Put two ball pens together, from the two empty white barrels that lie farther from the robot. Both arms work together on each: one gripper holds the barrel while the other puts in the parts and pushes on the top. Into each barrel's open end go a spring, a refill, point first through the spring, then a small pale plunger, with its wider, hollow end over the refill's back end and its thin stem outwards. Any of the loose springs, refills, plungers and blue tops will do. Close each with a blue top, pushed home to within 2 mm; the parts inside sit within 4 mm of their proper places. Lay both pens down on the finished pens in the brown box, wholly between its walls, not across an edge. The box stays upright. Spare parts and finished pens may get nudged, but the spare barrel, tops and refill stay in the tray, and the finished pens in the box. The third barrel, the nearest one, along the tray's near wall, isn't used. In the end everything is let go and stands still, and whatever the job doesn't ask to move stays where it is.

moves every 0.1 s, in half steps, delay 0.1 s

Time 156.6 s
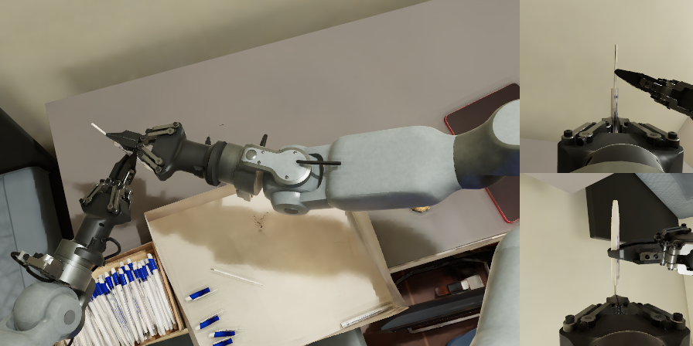C574 R432747332405513528471492405001e583688306 L442760330537505593582452470009e374706199

R506512499
R502506498
R502506498500500500514
R502506498500500500512
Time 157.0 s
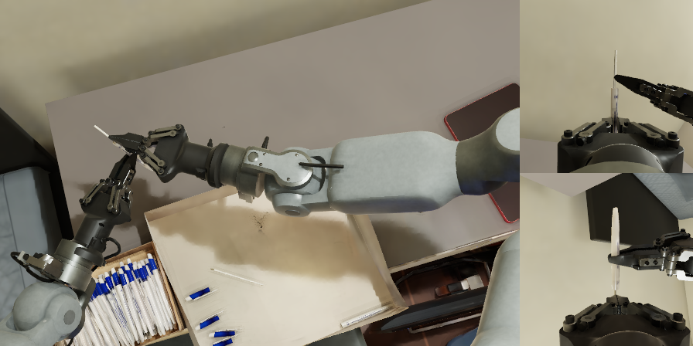C574 R432748332405513528471492405003e584690305 L442760330537505593582452470009e374706199

R502506500500500500508
hold
hold
hold
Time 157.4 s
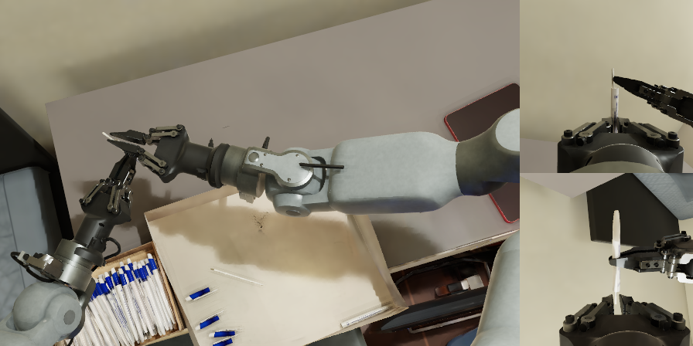C574 R432749332405513528470492405012e584690305 L442760330537505593582452470009e374706199

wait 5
R494498501
R489496504
R487494504
R491494503
R495496503e503508496
R497498504500500500488e503508496
